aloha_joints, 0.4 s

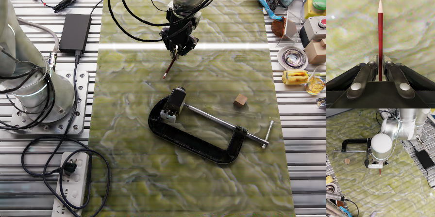R joints 13 -26 23 130 -24 51 -9, 401 151 35, -9 -17 -98, 90 -44 -1, 6. Camera 358 -358 835, 0 37 -93, 100 0 0
[0.224, -0.459, 0.398, 2.263, -0.426, 0.892, -0.155, 0.07]

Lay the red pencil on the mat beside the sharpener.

[0.236, -0.489, 0.373, 2.273, -0.459, 0.937, -0.135, 0.00]
